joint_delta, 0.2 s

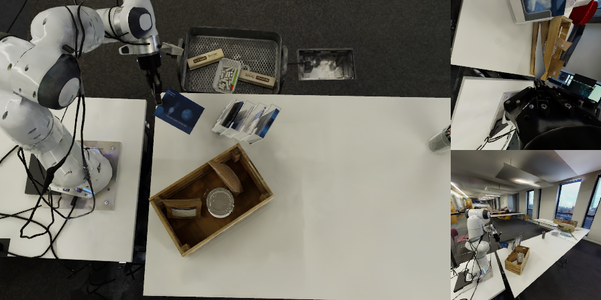R joints 41 4 23 -138 -30 96 -127, 243 216 206, 17 -76 -62, 40 -52 75, 1. Camera 485 -289 1517, -1 26 -97, 100 4 0

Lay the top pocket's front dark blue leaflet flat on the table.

R514492515428409535462499
